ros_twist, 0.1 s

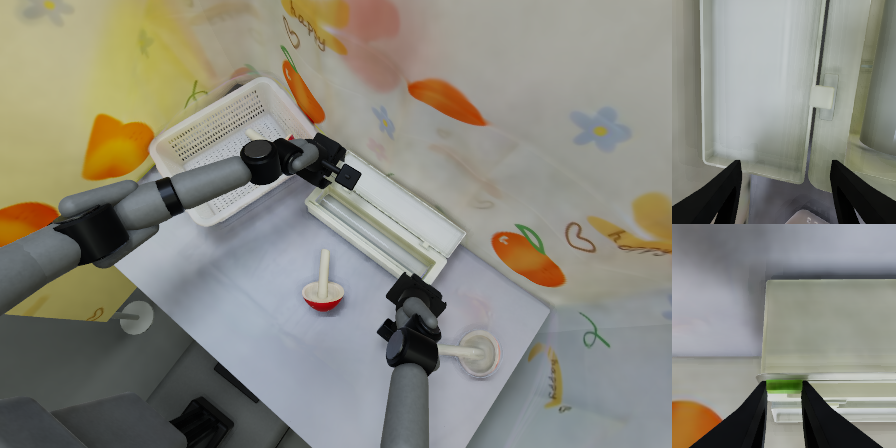R 544 -290 90, 59 -3 -81, 5 100 0, 20. L 651 19 99, 35 -26 -90, -94 -4 -35, 54. Camera 347 -201 897, 24 17 -96, 58 -82 0

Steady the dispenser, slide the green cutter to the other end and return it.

right_twist: {linear: {x: 0.000, y: 0.000, z: 0.000}, angular: {x: 0.00, y: 0.00, z: 0.00}}
right_gripper: {position: 0.012}
left_twist: {linear: {x: 0.002, y: -0.008, z: 0.005}, angular: {x: 0.00, y: 0.00, z: 0.00}}
left_gripper: {position: 0.055}
